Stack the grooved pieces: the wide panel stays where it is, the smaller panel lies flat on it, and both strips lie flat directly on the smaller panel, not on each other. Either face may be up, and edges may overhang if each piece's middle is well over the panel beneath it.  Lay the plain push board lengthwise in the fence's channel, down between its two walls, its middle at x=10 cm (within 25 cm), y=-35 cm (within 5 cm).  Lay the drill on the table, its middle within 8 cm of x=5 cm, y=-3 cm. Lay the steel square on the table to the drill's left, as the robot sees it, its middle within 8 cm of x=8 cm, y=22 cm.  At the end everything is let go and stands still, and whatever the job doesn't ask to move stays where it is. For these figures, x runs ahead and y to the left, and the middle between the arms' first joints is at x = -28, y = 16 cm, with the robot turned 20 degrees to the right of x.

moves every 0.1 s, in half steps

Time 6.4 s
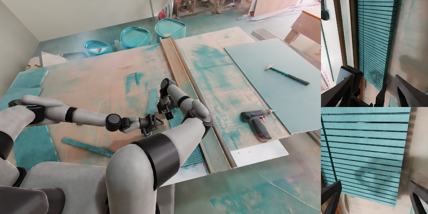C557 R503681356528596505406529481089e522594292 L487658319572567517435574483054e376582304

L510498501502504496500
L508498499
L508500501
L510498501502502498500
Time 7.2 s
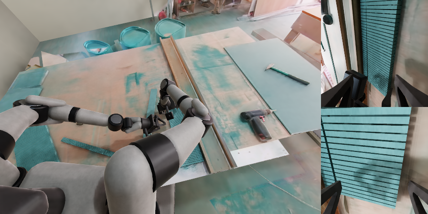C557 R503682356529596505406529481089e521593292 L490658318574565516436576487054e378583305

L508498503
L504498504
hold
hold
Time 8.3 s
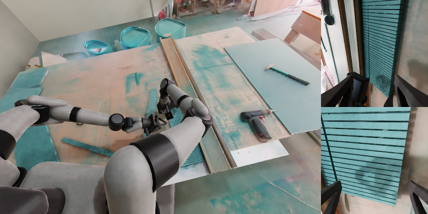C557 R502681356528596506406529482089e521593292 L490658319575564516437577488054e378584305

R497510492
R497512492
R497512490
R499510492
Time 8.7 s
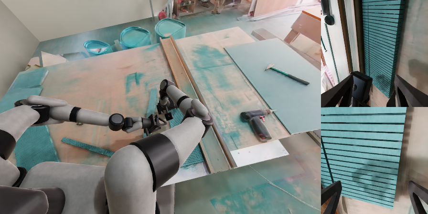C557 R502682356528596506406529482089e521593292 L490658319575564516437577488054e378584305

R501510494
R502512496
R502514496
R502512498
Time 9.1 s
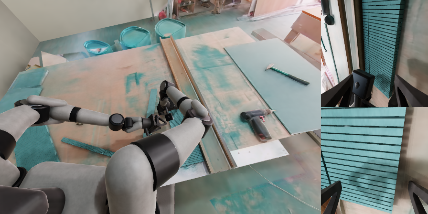C557 R502684355528596506406529482089e521594292 L491658319575564516437577488054e378584305

R502512498
R500514500
R500514500
R500500500
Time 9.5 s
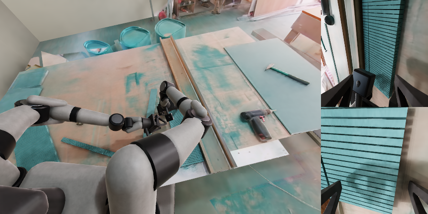C557 R502684355528596505406528481089e521595292 L491658319575564516437577488054e378584305

hold
hold
hold
hold
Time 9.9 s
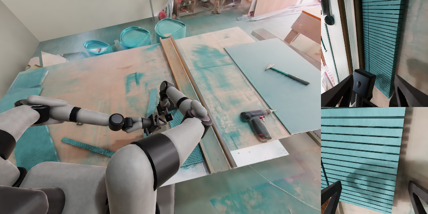C557 R502684355528596505406528481089e521595292 L491658319575564516437577488054e378584305

hold
hold
hold
R509498493
R521494488500498498500
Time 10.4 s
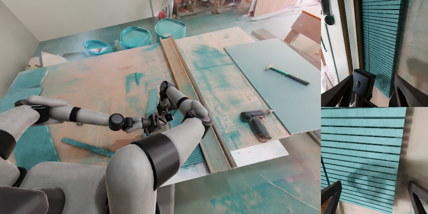C557 R502684355528596506406529481089e521594291 L491658319575564516437577488054e378584305

R521496490
R526498494
R526498498
R528496499
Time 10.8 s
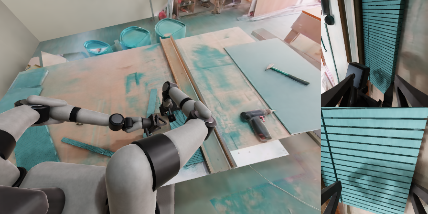C557 R507684353529595506406530481089e523594290 L491658319575564516437577488054e378584305

R530496503
R533496505
R541496508
R551496509502502496500
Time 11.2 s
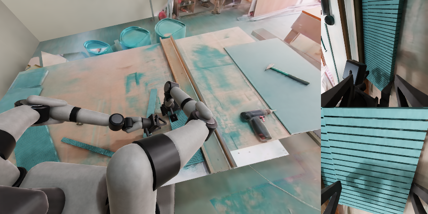C557 R508684354525597505406525478089e524594290 L491658319575564516437577488054e378584305

R561494510503504492500
R571494511503504490500
R576494513503506488500
R578492513505506486500
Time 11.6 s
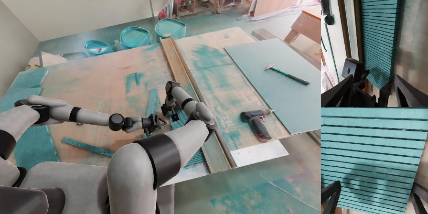C557 R508685354521598504405521477091e524595290 L491658319575564516437577488054e378584305

R576486513504506484500e508476499
R576482513505506486500e508472499
R576468515505506487500
R576458513503506492500
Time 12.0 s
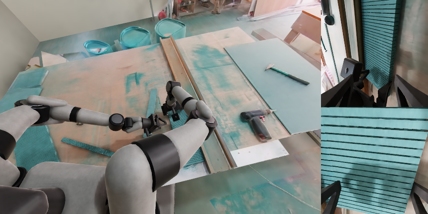C557 R508684354517598503404517477091e524593290 L491658319575564516437577488054e378584305

R580448515503506494500
R582444514504506496500
R586446516504506496500
R590448516504506496500
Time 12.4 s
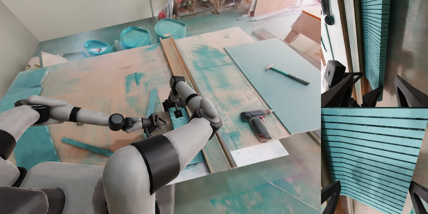C557 R509676355507600501403507476091e526589289 L491658319575564516437577488054e378584305

R594454513501508494500e512460495
R596458513501508494500e508460497
R587472512505506487500
R577490505504506482500
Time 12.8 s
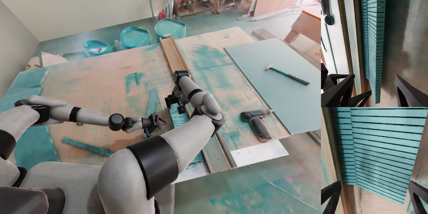C557 R514670357503600501403503477090e526585290 L491658319575564516437577488054e378584305

R500500500500500500500
R500500500500500500500
R485498507
R504498504
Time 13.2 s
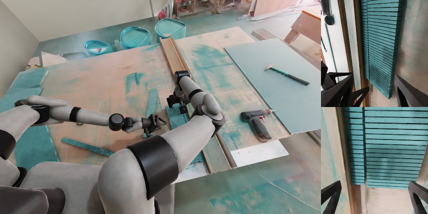C557 R516670357506600502403506477090e527585289 L491658319575564516437577488054e378584305

hold
hold
R492500497501500494500
R481502494501502490500
R471502493503500488500
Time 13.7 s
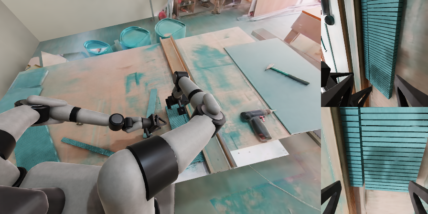C557 R514671356510599502403511479090e527584289 L491658319575564516437577488054e378584305

R476500498503500490500
R474498496503500490500
R476500496503500488500e487478507
R467502495503500488500e485480509
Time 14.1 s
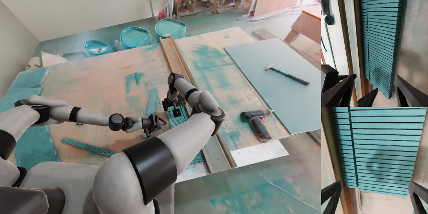C557 R509672354519598503404519480090e525581290 L491658319575564516437577488054e378584305

R466498501505500487500
R472498501505500487500
R476510496501498492500
R480520498501498494500
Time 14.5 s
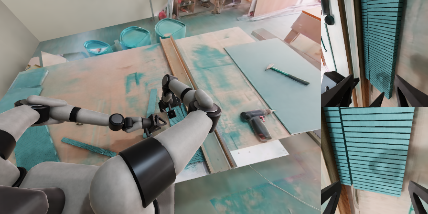C557 R505673354526596506405527482090e523581291 L491658319575564516437577488054e378584305

R484526497501500494500
R485532491
R493534493
R504532498
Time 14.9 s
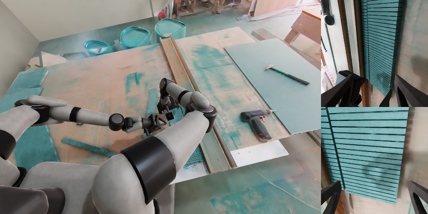C557 R504678353529596506406529482090e522583292 L491658319575564516437577488054e378584305

R504532500
R496520500
R501510506
R509506509
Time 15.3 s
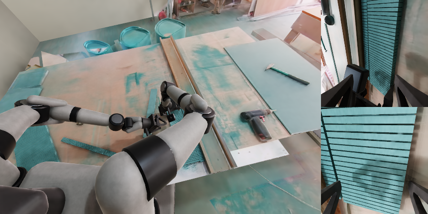C557 R505682353529596506406530481090e521586292 L491658319575564516437577488054e378584305

R515506507
R514506503
R516502504
R518500504
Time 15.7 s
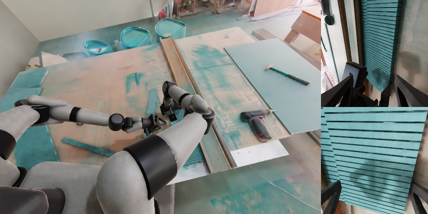C557 R507683354528596506406528481090e521587292 L491658319575564516437577488054e378584305

R518500504
R520500504
R525500506
R529498505
